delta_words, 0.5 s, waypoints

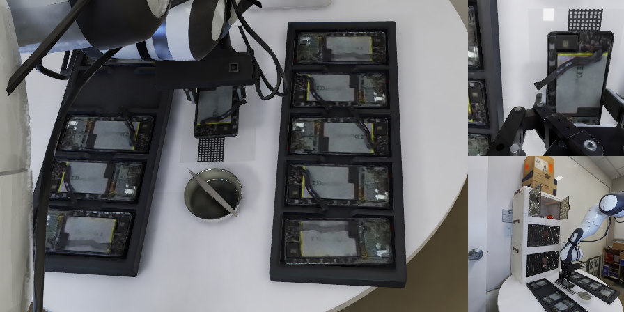R -124 829 654, 2 100 0, -100 2 3, 71. Camera 864, -10 83 54, 99 12 0

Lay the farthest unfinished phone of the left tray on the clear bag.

R left 1 down 19 cw 2 tipleft 1 close 22
